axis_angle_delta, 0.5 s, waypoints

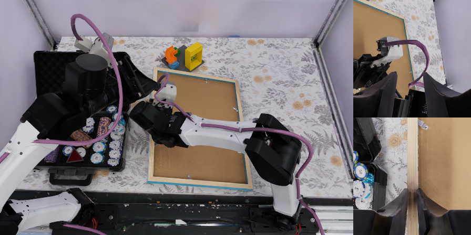R 298 96 116, 81 18 -56, 2 -96 -27, 15. L 249 89 356, 77 -49 -40, -15 -75 65, 38. Camera -186 -5 929, 51 3 -86, 2 -100 -2

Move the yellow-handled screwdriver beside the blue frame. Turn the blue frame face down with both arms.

right position: 0.2 2.0 -6.1; rotation: -0.99 -0.16 -0.05 13.1; gripper: 0.0
left position: -1.6 7.3 -4.8; rotation: 0.95 0.22 -0.22 30.1; gripper: 3.3
